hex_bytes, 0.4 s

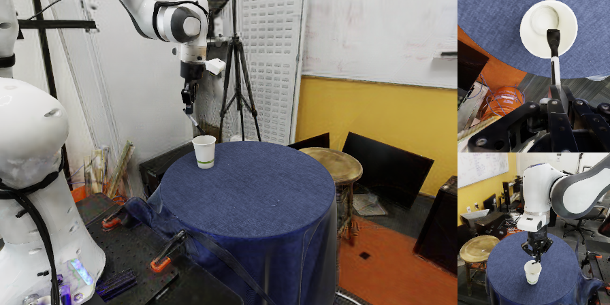R -148 253 847, -16 99 3, -14 1 -99, 9. Camera 475, -2 45 89, 100 3 0

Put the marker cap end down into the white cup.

8078068087FB8137F4FFF
